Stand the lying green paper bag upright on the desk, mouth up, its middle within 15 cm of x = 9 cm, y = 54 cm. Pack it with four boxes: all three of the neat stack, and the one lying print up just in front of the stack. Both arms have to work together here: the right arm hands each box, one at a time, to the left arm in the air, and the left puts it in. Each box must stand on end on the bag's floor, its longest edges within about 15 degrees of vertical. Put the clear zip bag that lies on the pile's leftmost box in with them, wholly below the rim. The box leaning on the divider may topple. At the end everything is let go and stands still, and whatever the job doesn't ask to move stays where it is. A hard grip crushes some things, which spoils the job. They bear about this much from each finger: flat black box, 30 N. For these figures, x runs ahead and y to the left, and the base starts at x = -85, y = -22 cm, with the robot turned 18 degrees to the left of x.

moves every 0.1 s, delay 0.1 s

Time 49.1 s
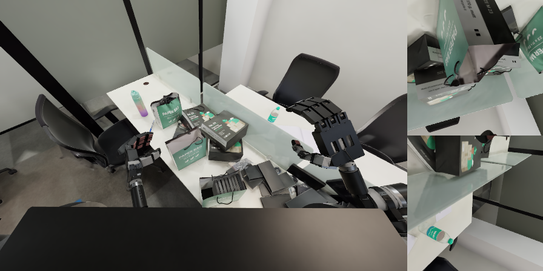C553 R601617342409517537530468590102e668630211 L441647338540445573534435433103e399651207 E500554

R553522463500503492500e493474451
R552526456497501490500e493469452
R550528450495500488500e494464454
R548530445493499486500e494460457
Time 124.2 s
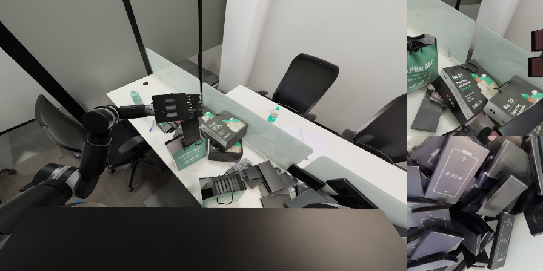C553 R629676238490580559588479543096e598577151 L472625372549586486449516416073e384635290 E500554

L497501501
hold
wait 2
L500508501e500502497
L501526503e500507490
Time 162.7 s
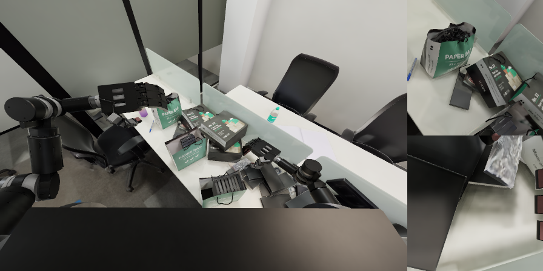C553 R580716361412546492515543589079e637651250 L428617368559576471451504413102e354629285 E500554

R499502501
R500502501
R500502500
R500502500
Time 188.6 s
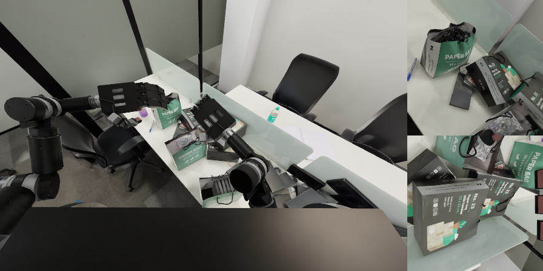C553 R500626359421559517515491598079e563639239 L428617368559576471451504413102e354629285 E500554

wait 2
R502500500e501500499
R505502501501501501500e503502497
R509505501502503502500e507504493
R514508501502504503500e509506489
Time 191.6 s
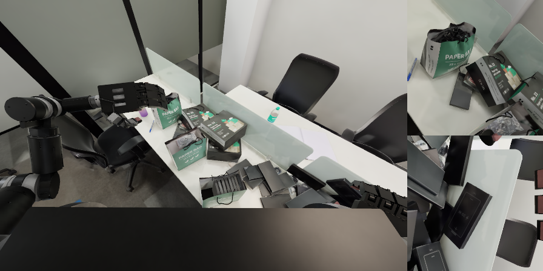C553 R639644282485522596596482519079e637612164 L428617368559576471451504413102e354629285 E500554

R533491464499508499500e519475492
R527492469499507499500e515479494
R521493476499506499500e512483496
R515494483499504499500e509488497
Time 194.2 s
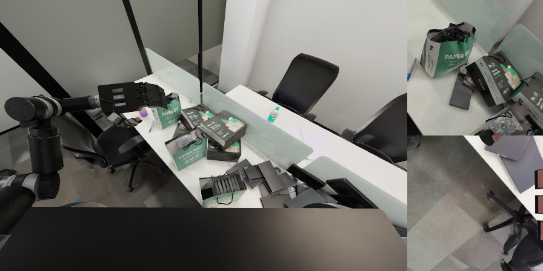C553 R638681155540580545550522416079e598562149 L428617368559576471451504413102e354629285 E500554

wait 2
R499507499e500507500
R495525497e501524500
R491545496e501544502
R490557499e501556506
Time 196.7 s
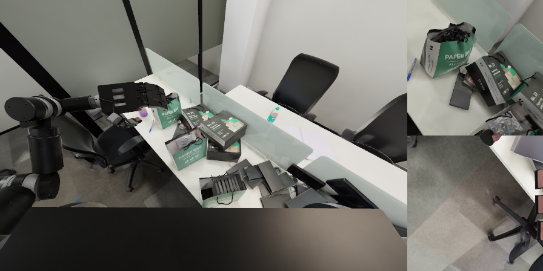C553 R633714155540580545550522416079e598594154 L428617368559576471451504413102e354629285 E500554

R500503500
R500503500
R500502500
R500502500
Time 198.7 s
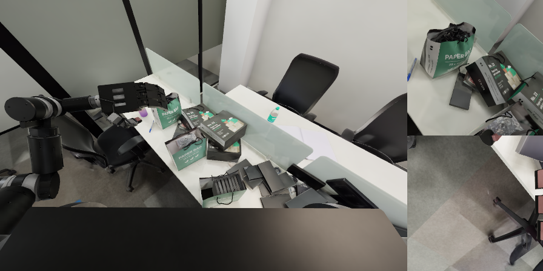C553 R633719156540580545550522416079e598598156 L428617368559576471451504413102e354629285 E500554

R500503500
R500503501
R500502501
R500502500
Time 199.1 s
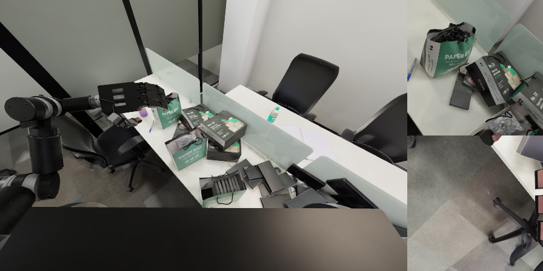C553 R633720156540580545550523416079e598599156 L428617368559576471451504413102e354629285 E500554

R500503500
R500503500
R500502501
R500502501
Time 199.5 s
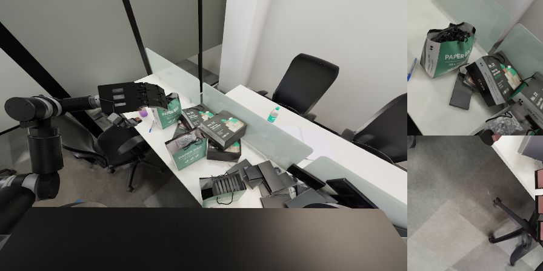C553 R633721156540580545550522416079e598600157 L428617368559576471451504413102e354629285 E500554

hold
R500501501
R501501502
R501501502
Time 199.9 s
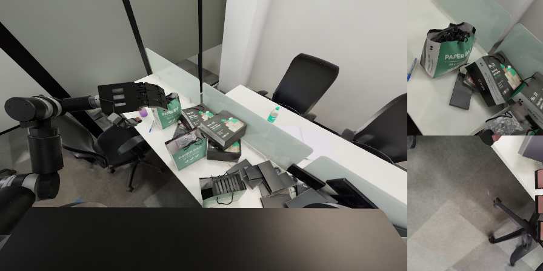C553 R633721156540580545550522416079e598601157 L428617368559576471451504413102e354629285 E500554

R501500502
R501500502
R501501502
hold
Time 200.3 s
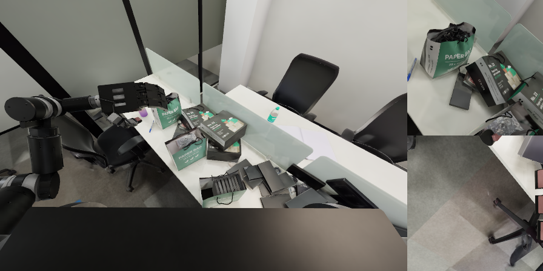C553 R633721157540580545550522416079e598601157 L428617368559576471451504413102e354629285 E500554

R500500502
R501500502
R502500502
R502500502
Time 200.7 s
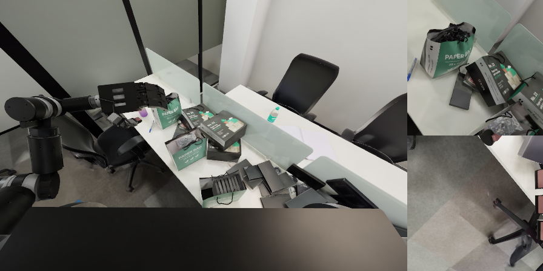C553 R634721158540580545550522416079e598601157 L428617368559576471451504413102e354629285 E500554

R501500502
R501500502
R501500502
R501500502
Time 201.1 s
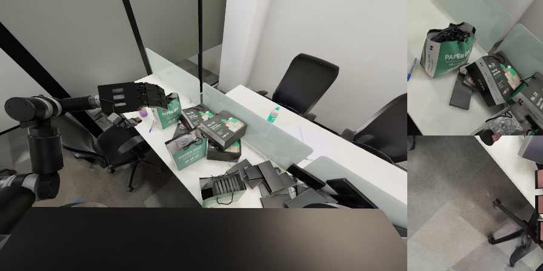C553 R634721159540580545550522416079e599601157 L428617368559576471451504413102e354629285 E500554

R502500502
R502500502
R501500502
R501500502
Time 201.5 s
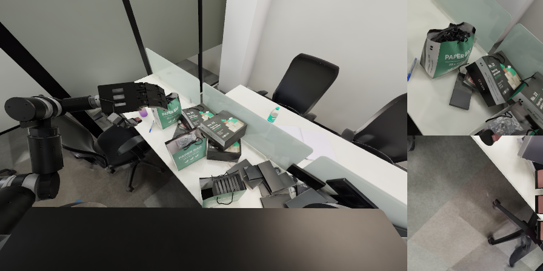C553 R635721159540580545550522416079e599601157 L428617368559576471451504413102e354629285 E500554

R502500503
R502500503
R501500502
R501500502
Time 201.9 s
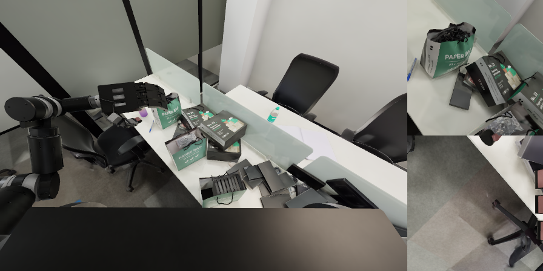C553 R635721160540580545550522416079e599601157 L428617368559576471451504413102e354629285 E500554

R501500502
R501500501
R501501501
R502501502
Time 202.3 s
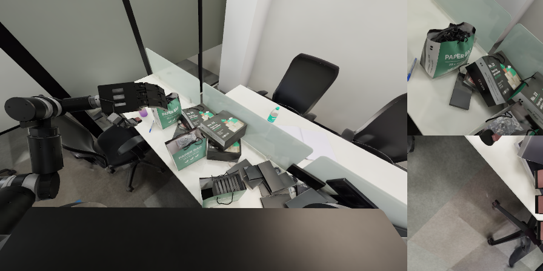C553 R635721161540580545550522416079e599601157 L428617368559576471451504413102e354629285 E500554

R502500503
R501500503
R501500502
R502500502
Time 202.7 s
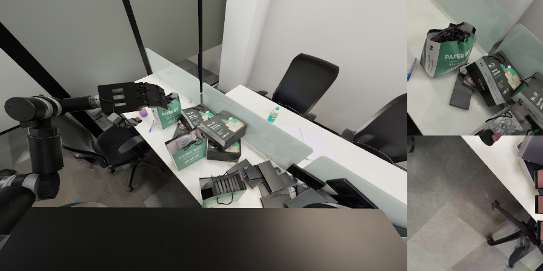C553 R636721162540580545550522416079e599601157 L428617368559576471451504413102e354629285 E500554

R502500502
R501500502
R501500502
R502500502
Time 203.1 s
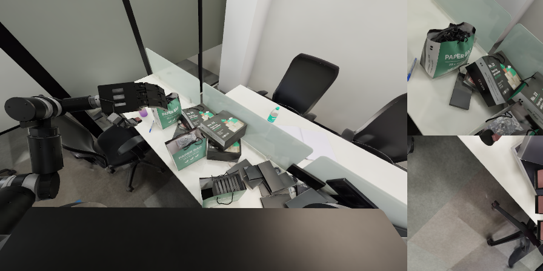C553 R637721163540580545550522416079e600601157 L428617368559576471451504413102e354629285 E500554

R502500502
R501500502
R501500502
R502500502
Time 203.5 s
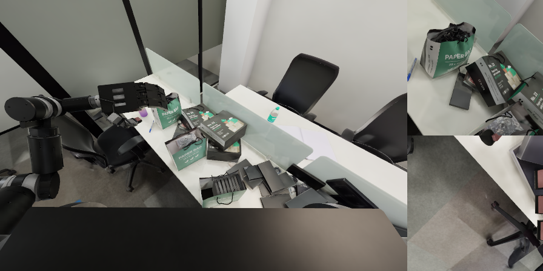C553 R637721164540580545550522416079e600602157 L428617368559576471451504413102e354629285 E500554

R502500502
hold
R501500502
R501500502
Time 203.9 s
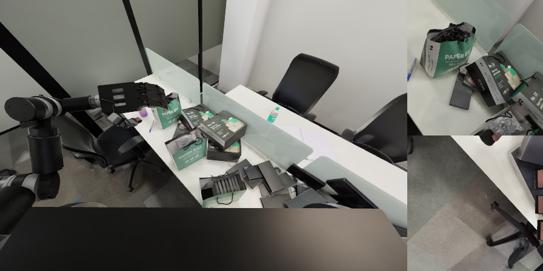C553 R638721164540580545550522416079e600602157 L428617368559576471451504413102e354629285 E500554

R501501502
R501501502
R502500503
R502500503
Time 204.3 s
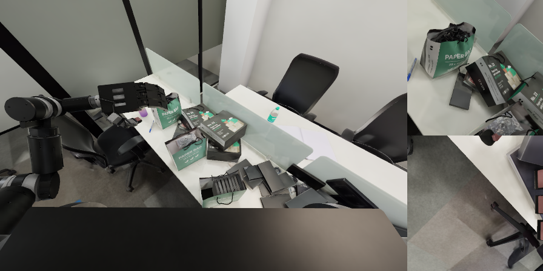C553 R638721165540580545550522416079e600602157 L428617368559576471451504413102e354629285 E500554

R501500502
R501500502
R502500502
R502500502
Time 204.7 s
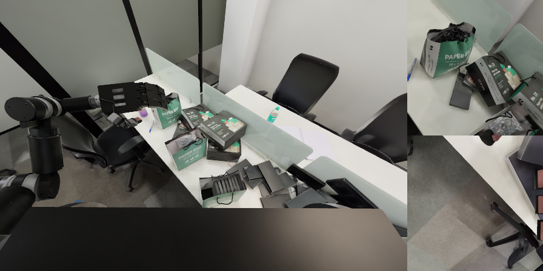C553 R639721166540580545550522416079e601602157 L428617368559576471451504413102e354629285 E500554

R501500502
R501500502
R502500502
R501500502
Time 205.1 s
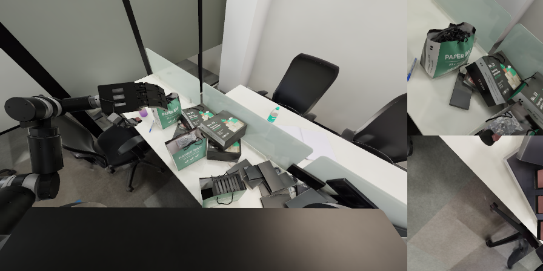C553 R639721167540580545550522416079e601602157 L428617368559576471451504413102e354629285 E500554

hold
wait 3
R498491494
R496483487
R495469488
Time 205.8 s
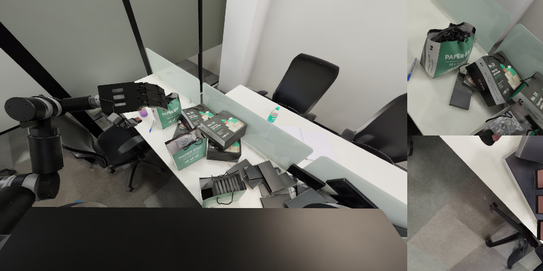C553 R639719166540580545550523416079e601599156 L428617368559576471451504413102e354629285 E500554

R496457492
R497453495
R498453496
R498453498
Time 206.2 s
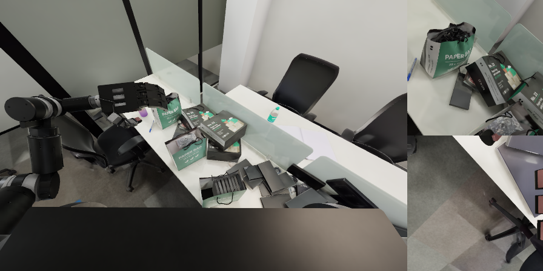C553 R637701163540580545550523416079e601584151 L428617368559576471451504413102e354629285 E500554

R498453498
R499453499
R499453499
R499473498
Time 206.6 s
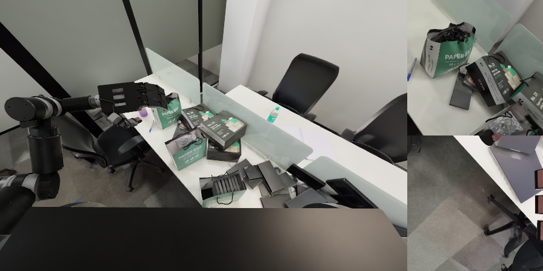C553 R637681163540580545550523416079e601566148 L428617368559576471451504413102e354629285 E500554

R500493498
R500500500
hold
hold
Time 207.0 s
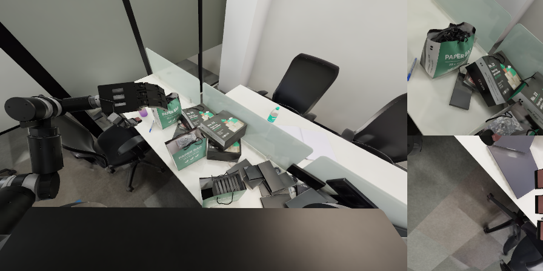C553 R637677162540580545550523416079e602561148 L428617368559576471451504413102e354629285 E500554

hold
hold
hold
hold
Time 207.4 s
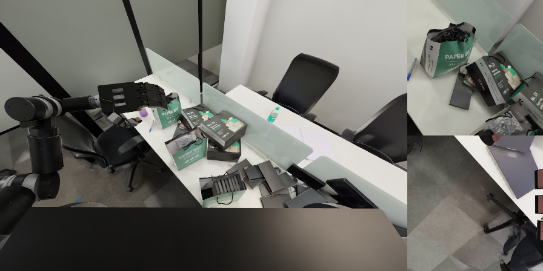C553 R637677162540580545550523416079e602561148 L428617368559576471451504413102e354629285 E500554

hold
hold
hold
hold
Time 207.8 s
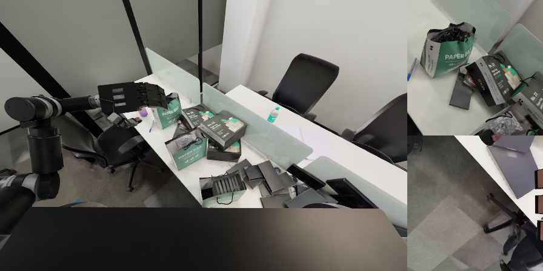C553 R637677162540580545550523416079e602561148 L428617368559576471451504413102e354629285 E500554

hold
hold
hold
hold
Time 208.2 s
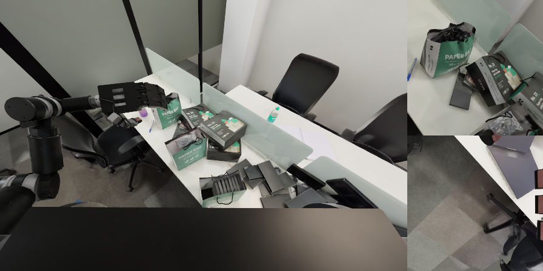C553 R637677162540580545550523416079e602561148 L428617368559576471451504413102e354629285 E500554

done
